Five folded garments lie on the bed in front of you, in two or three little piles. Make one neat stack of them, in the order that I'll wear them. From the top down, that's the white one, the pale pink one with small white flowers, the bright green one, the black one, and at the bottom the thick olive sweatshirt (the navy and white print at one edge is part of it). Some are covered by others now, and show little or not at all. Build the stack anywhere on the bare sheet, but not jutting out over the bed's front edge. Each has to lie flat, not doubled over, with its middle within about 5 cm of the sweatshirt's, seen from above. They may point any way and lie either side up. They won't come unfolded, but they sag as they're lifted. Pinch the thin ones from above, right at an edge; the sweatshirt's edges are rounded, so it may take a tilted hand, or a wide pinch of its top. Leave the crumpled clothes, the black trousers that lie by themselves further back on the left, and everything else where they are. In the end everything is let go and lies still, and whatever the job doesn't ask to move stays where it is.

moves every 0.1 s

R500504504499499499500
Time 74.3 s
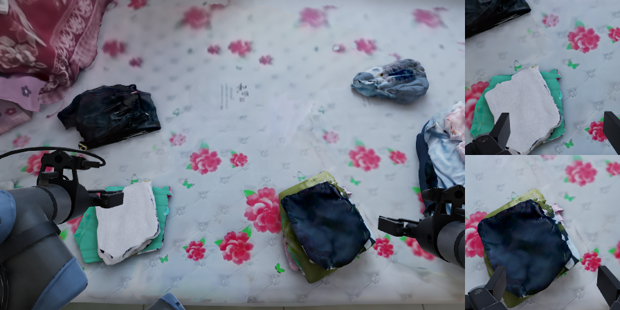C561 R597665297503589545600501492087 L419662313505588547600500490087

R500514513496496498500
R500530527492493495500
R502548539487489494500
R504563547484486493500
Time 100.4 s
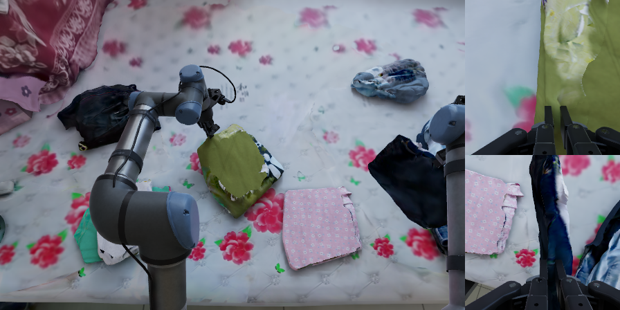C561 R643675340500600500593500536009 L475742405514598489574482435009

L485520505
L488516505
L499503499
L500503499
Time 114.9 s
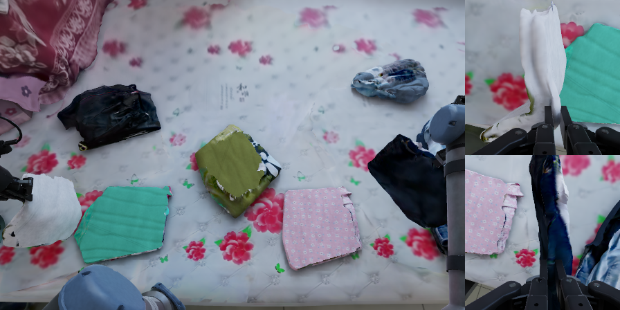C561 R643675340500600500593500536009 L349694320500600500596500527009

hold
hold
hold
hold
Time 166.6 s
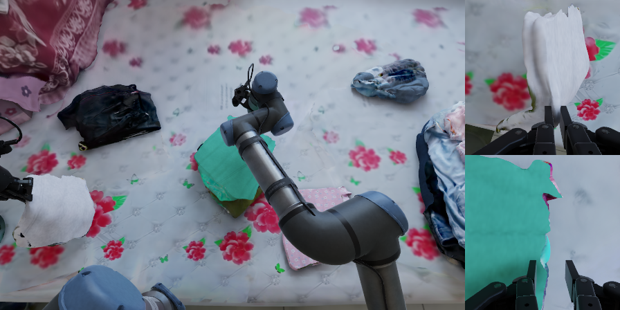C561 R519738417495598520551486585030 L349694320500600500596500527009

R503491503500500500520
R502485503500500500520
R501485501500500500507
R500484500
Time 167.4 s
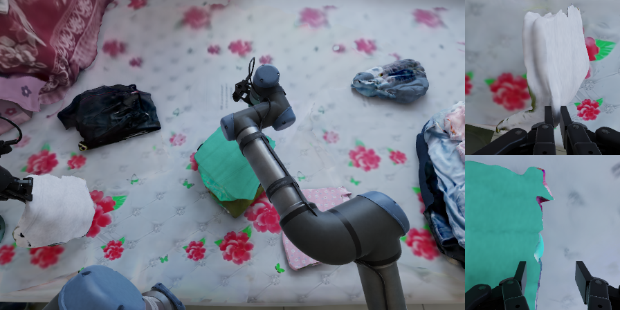C561 R520732418495598520551486585050 L349694320500600500596500527009

R500497499
hold
hold
hold
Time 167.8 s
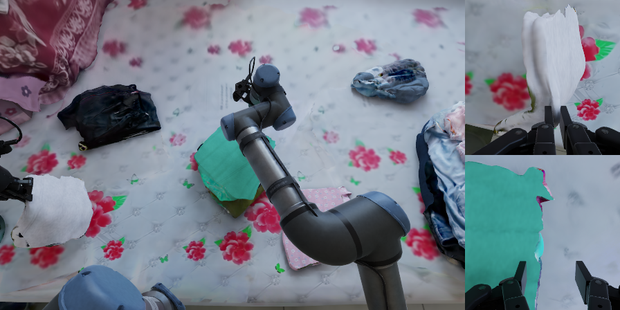C561 R520731418495598520552486584050 L349694320500600500596500527009

hold
hold
hold
hold
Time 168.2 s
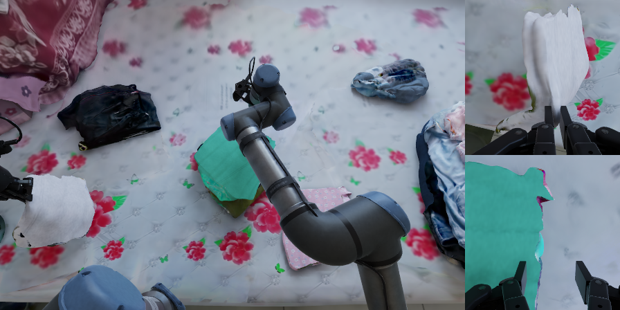C561 R520731418495598520552486584050 L349694320500600500596500527009

hold
hold
hold
hold
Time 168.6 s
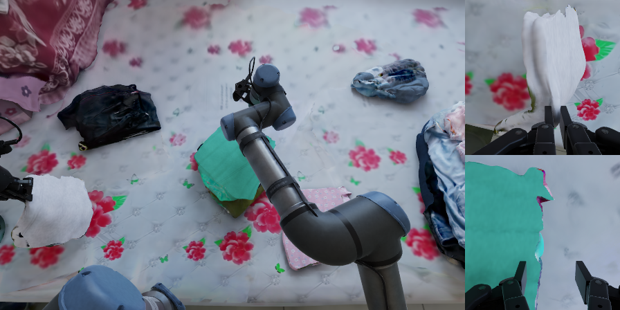C561 R520731418495598520552486584050 L349694320500600500596500527009

hold
hold
hold
hold
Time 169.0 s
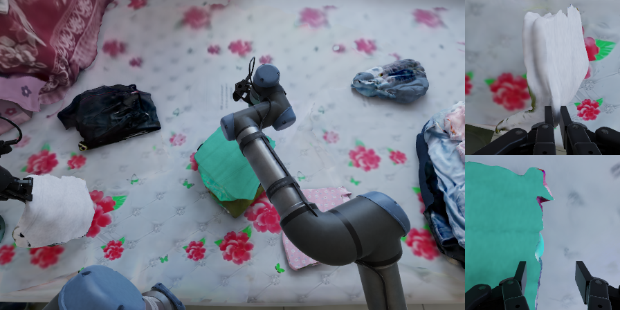C561 R520731418495598520552486584050 L349694320500600500596500527009

hold
hold
hold
hold
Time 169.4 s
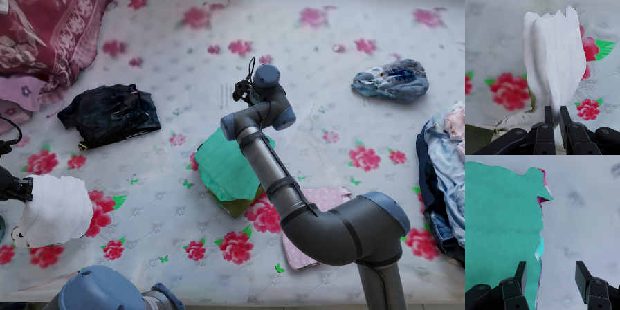C561 R520731418495598520552486584050 L349694320500600500596500527009

hold
hold
hold
hold
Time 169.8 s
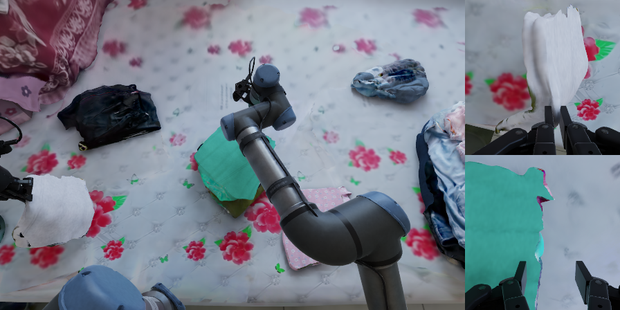C561 R520731418495598520552486584050 L349694320500600500596500527009

hold
hold
hold
hold
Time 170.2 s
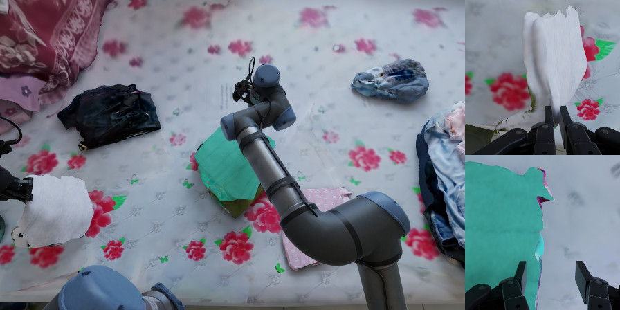C561 R520731418495598520552486584050 L349694320500600500596500527009

hold
hold
hold
hold
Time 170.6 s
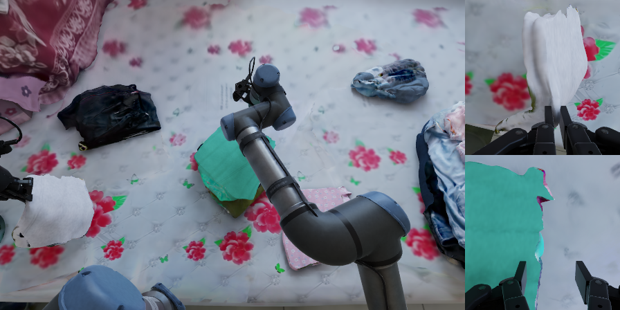C561 R520731418495598520552486584050 L349694320500600500596500527009

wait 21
R501500498500501500500
R501500493499504501500
R502499484498507501500
R502498475497511502500
R503498465497514502500
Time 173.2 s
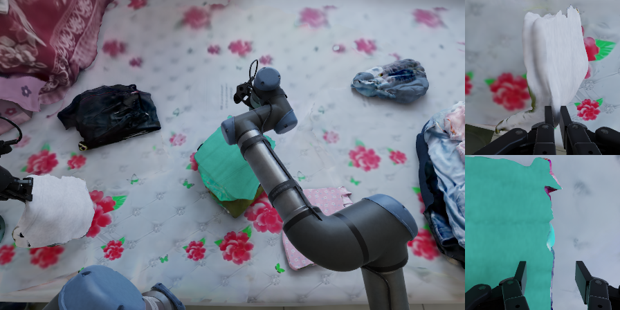C561 R521731411495598518560489579050 L349694320500600500596500527009

R505499456496518503500
R508499447496520503500
R511501440495522503500
R514503434495523502500
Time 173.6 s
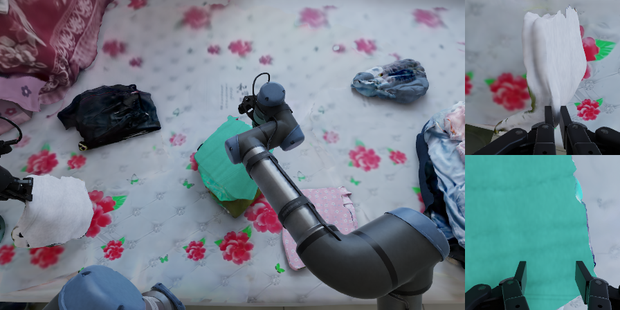C561 R523731392496599513578495562050 L349694320500600500596500527009

R517506428495525502500
R520508424495526502500
R523511421495526501500
R525512420495525501500
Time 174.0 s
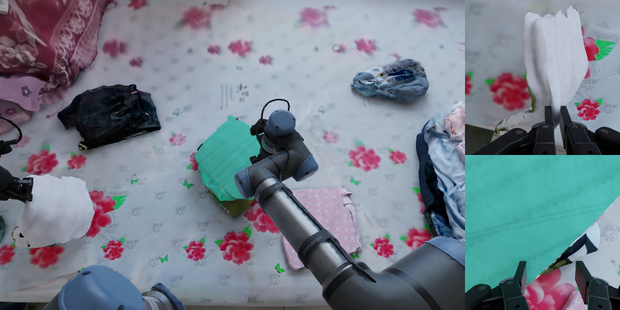C561 R530734364497600508594500534050 L349694320500600500596500527009

R527516420495525500500
R528517423496524500500
R527517428496522500500
R527517434497520500500
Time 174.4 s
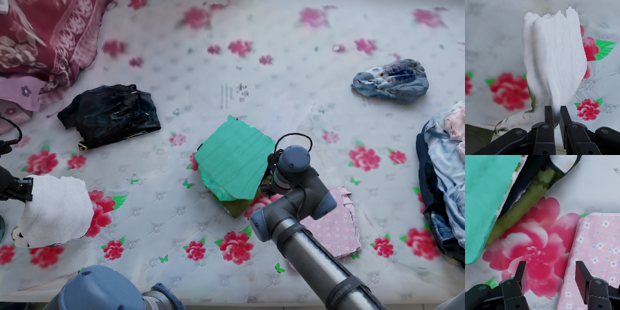C561 R540741336499600503600501506050 L349694320500600500596500527009

R524516442497517500500
R520514452498514499500
R515511465498510500500
R509507479499507500500
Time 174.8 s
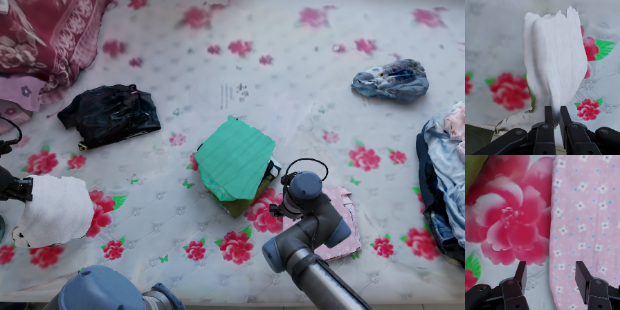C561 R547745319500600500599500489050 L349694320500600500596500527009

R504503491499503500500
R501500498
hold
hold
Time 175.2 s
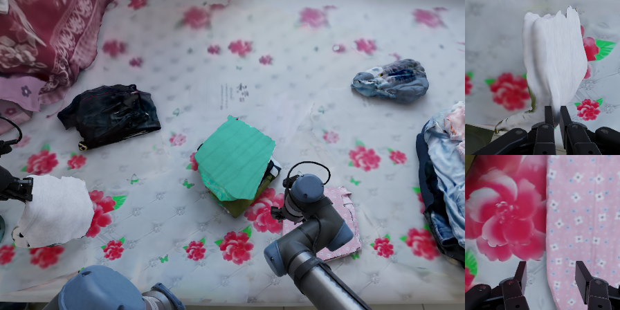C561 R547746317500600499599500487050 L349694320500600500596500527009

hold
hold
hold
hold
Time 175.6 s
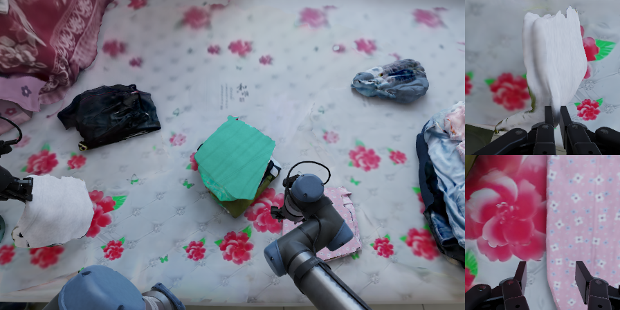C561 R547745318500600500599500487050 L349694320500600500596500527009

hold
hold
hold
hold
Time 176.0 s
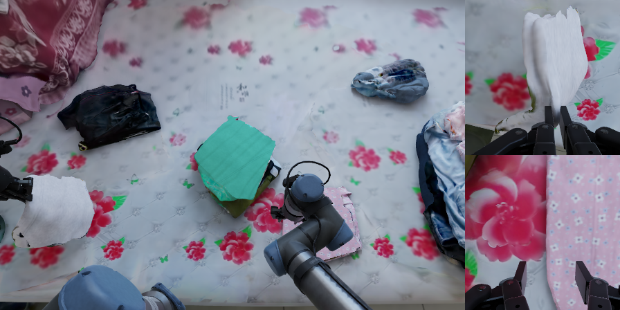C561 R547746318500600499599500487050 L349694320500600500596500527009

hold
hold
hold
hold
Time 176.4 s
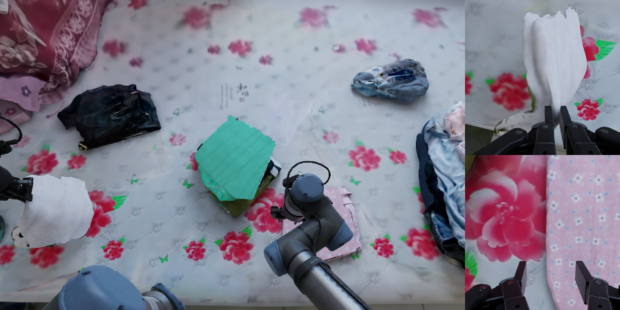C561 R547746318500600499599500487050 L349694320500600500596500527009

hold
hold
hold
hold
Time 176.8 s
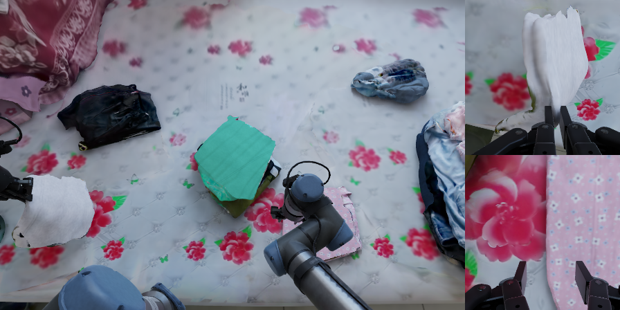C561 R547746318500600499599500487050 L349694320500600500596500527009

hold
hold
hold
hold
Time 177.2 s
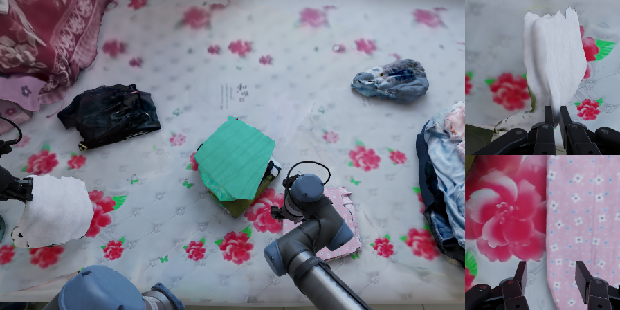C561 R547746318500600499599500487050 L349694320500600500596500527009

hold
hold
hold
hold
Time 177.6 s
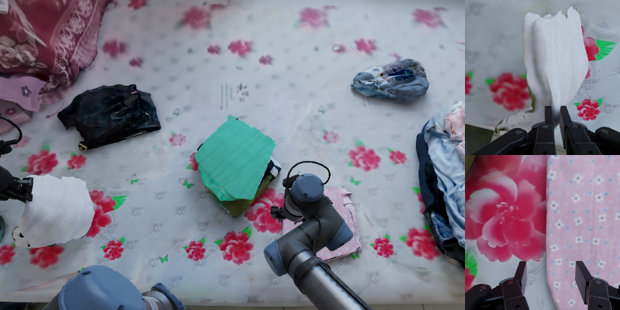C561 R547746318500600499599500487050 L349694320500600500596500527009

hold
hold
hold
hold
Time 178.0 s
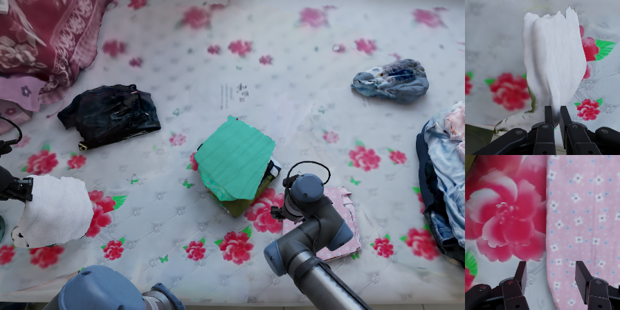C561 R547746318500600499599500487050 L349694320500600500596500527009

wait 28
R500506500
R500512500
R501517500
R501516499
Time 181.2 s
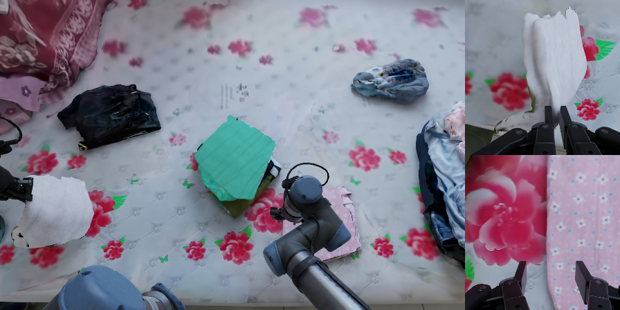C561 R547749318500600500599500487050 L349694320500600500596500527009

R501514499
R501512499
R501511500
R501511500
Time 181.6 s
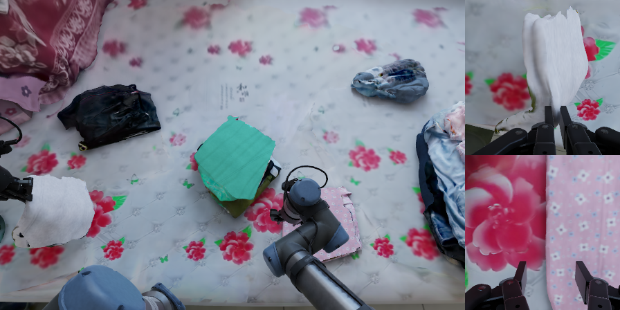C561 R548754318500600499599500487050 L349694320500600500596500527009

R501510500
R501509499
R500506499
R500506499
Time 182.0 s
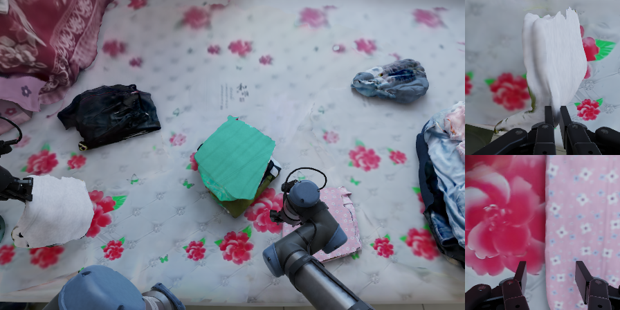C561 R548756318500600499599500487050 L349694320500600500596500527009

R500506500
R500506499
R500505499
R500504499
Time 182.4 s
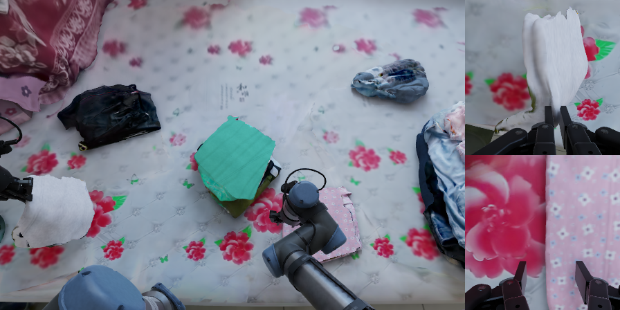C561 R548758318500600499599500487050 L349694320500600500596500527009

R500504500
R500504500
R500504499
R500503499
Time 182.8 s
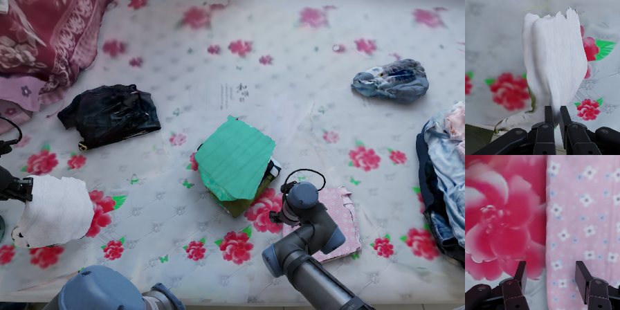C561 R548759318500600499599500487050 L349694320500600500596500527009

R500502499500500500460
R500501500500500500460
R500500500501500500460
R500500500500500500466
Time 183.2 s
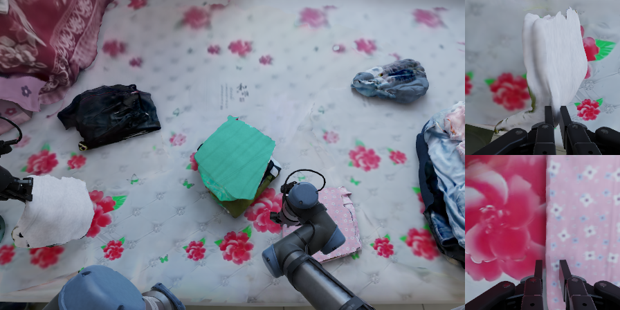C561 R548760318500600500599500487014 L349694320500600500596500527009

R500500499500500500482
R500500500500500500490
R500500500500500500491
R500500500500500500491
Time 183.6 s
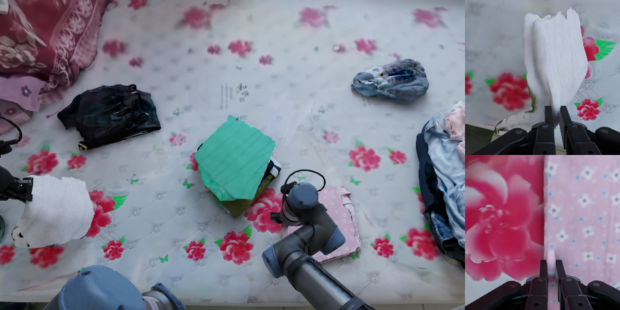C561 R548760318500600500599500487009 L349694320500600500596500527009

hold
hold
hold
hold
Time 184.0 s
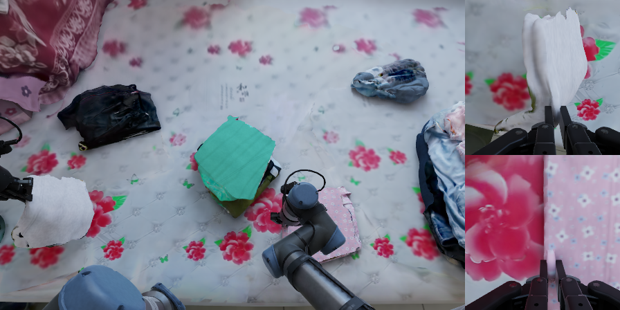C561 R548760318500600500599500487009 L349694320500600500596500527009

R500495500
R500490500
R500490500
R500495500
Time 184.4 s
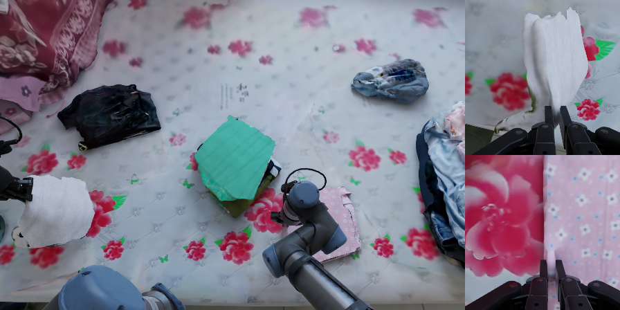C561 R548757318500600499599500487009 L349694320500600500596500527009

hold
hold
hold
hold
hold
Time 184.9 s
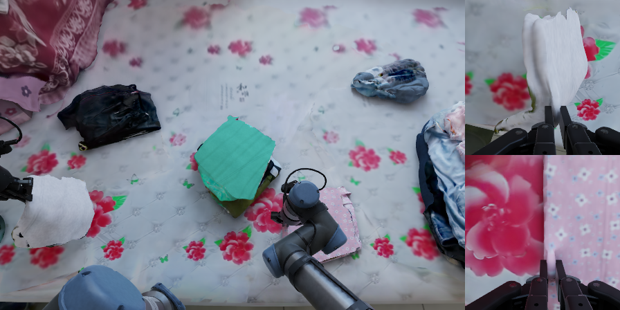C561 R548757318500600500599500487009 L349694320500600500596500527009

hold
hold
hold
R498497503
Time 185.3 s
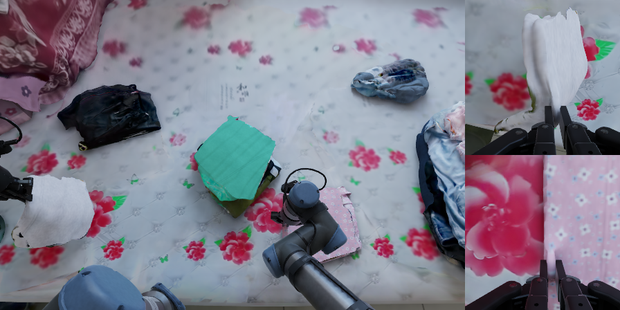C561 R548757318500600500599500487009 L349694320500600500596500527009

R495487509500502500491
R489472517500504500491
R485455524500506500491
R482439528501507500491
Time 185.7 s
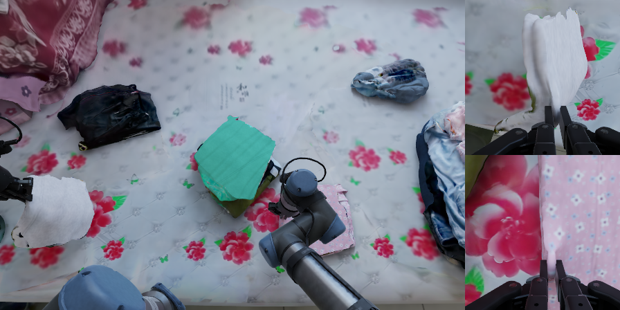C561 R544746324500600499598500482009 L349694320500600500596500527009

R481425528501508500491
R483413525500509500491
R487404520500510500491
R491397513500510500491
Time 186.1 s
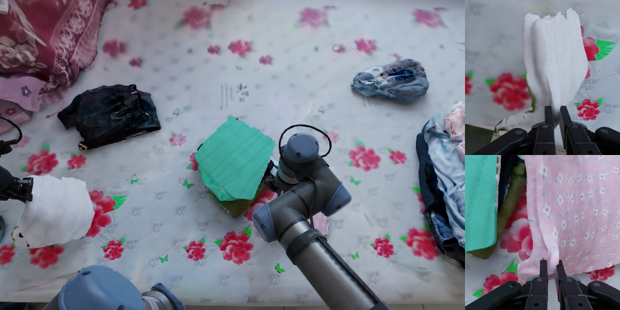C561 R539715332500600500596500471009 L349694320500600500596500527009

R497396505500510500491
R501398497500510500491
R506405490500509500491
R508415485501508500491
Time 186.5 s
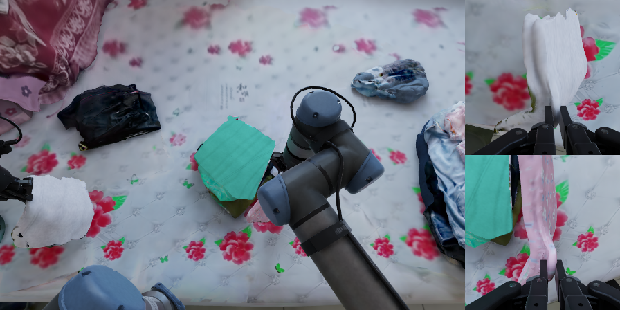C561 R539679331500600499592499460009 L349694320500600500596500527009

R510430483501507500491
R509447485500506500491
R507467490500503500491
R503485496
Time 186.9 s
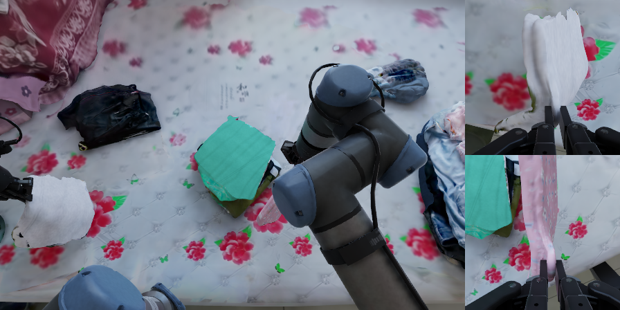C561 R542661326500600500589500454009 L349694320500600500596500527009

R501497499
hold
hold
hold
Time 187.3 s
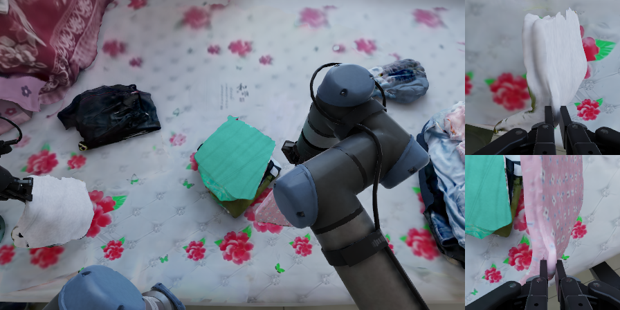C561 R542661326500600500589500454009 L349694320500600500596500527009

hold
hold
hold
hold
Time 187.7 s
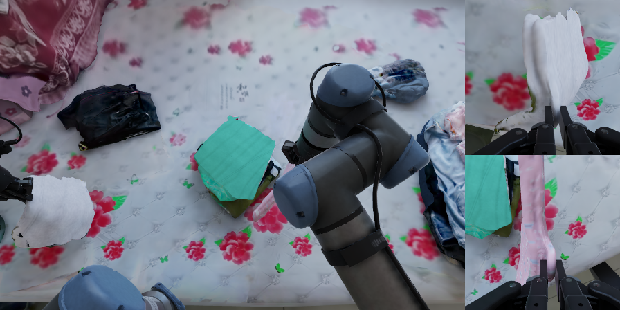C561 R542661326500600500589500454009 L349694320500600500596500527009

R496499503500502500491
R486497512500507500491
R472494524500513500491
R460494535500518500491
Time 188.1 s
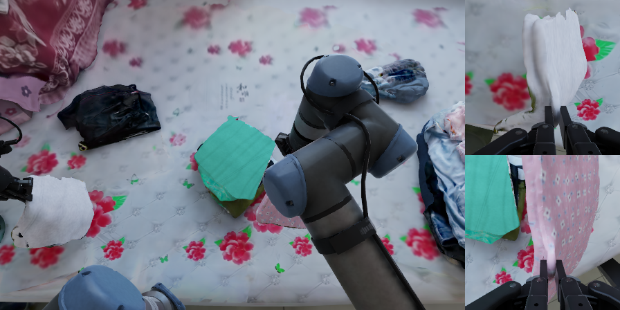C561 R536659332500600500584500446009 L349694320500600500596500527009

R452496540500521500491
R450499540500522500491
R452502535499521500491
R460503528499517500491
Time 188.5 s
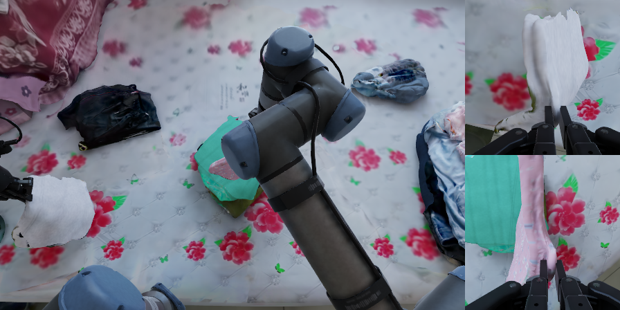C561 R519658345500600500567500426009 L349694320500600500596500527009

R473504518499511500491
R488503508500505500491
R497502502
hold
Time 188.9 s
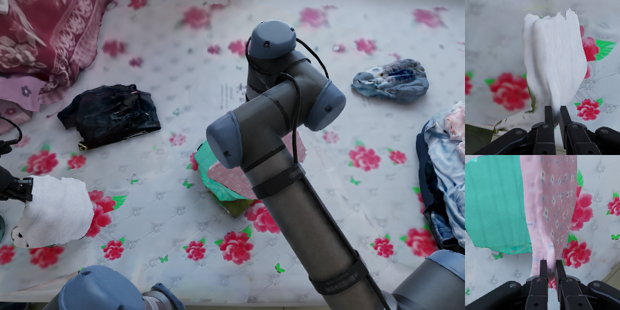C561 R515658349500600500562500421009 L349694320500600500596500527009

hold
hold
hold
hold
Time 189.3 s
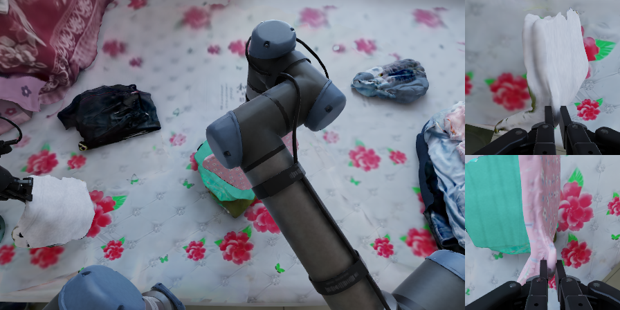C561 R515658349500600500562500421009 L349694320500600500596500527009

hold
hold
hold
hold
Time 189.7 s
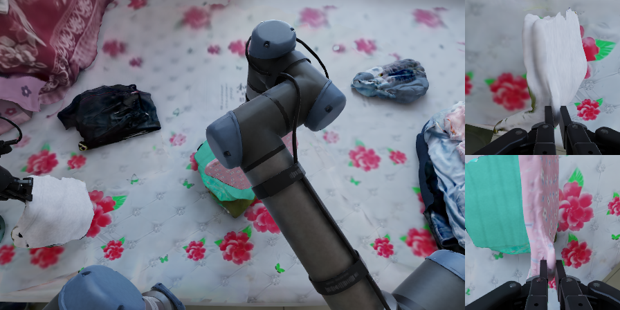C561 R515658349500600500561500421009 L349694320500600500596500527009

hold
hold
hold
hold
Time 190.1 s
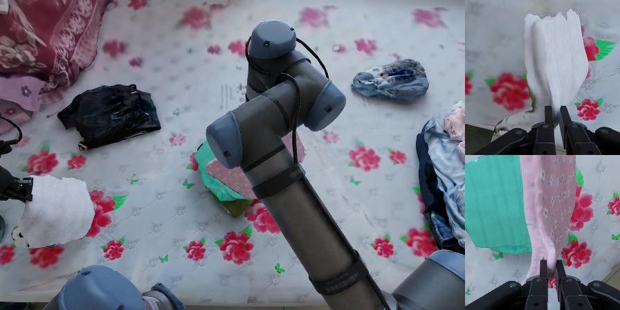C561 R514658349500600500561500421009 L349694320500600500596500527009

hold
hold
hold
hold
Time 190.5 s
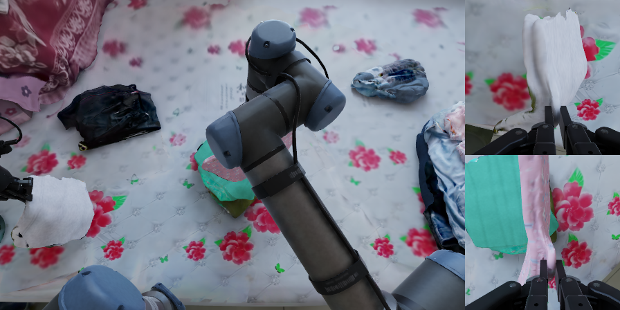C561 R514658349500600500561500421009 L349694320500600500596500527009

hold
R494507507
R479524527502500501491
R459549553505500502491
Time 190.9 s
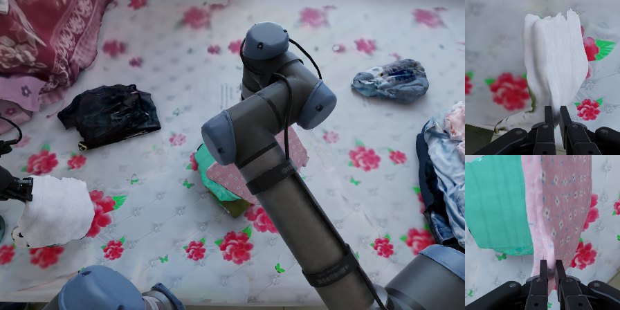C561 R510664354499600501561501421009 L349694320500600500596500527009

R443575574507500504491
R434595584508500504491
R433608584508500505491
R437612576508500504491
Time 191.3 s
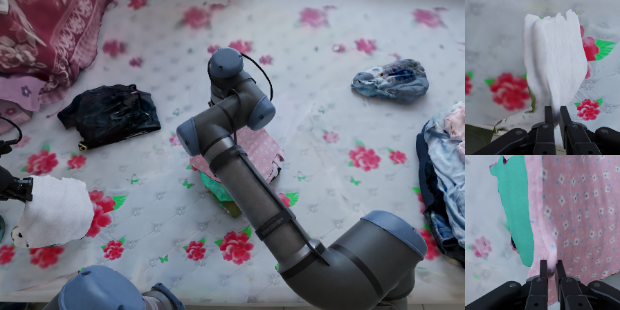C561 R488698384494599511561512422009 L349694320500600500596500527009

R447607562507500504491
R460589546506500503491
R476558528504500502491
R490526513
